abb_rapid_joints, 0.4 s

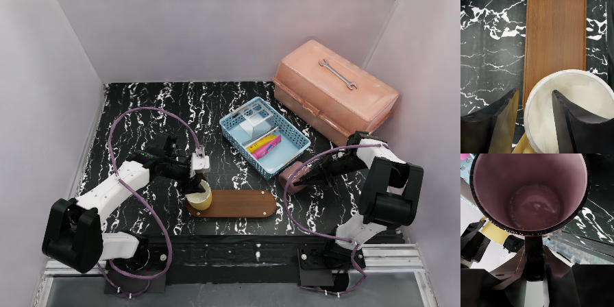R joints -16 93 53 -58 -44 28, 232 -236 92, 10 69 -72, -69 -48 -55, 14. L joints -22 74 46 -34 48 53, 208 102 113, 0 -82 -57, -100 -2 3, 36. Camera -170 15 943, 51 0 -86, 0 -100 0
T_ROB_R: MoveAbsJ [-15.7,92.6,52.8,-58.1,-43.7,27.7], vmax, fine, tool0;
T_ROB_R: g_MoveTo 14.1;
T_ROB_L: MoveAbsJ [-22.2,74.1,45.8,-33.6,48.4,53.0], vmax, fine, tool0;
T_ROB_L: g_MoveTo 35.8;

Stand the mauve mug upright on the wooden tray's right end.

T_ROB_R: MoveAbsJ [-19.3,87.5,56.5,-69.4,-43.4,18.2], vmax, fine, tool0;
T_ROB_R: g_MoveTo 0.0;
T_ROB_L: MoveAbsJ [-22.1,72.5,58.1,-46.5,48.3,52.6], vmax, fine, tool0;
T_ROB_L: g_MoveTo 36.0;
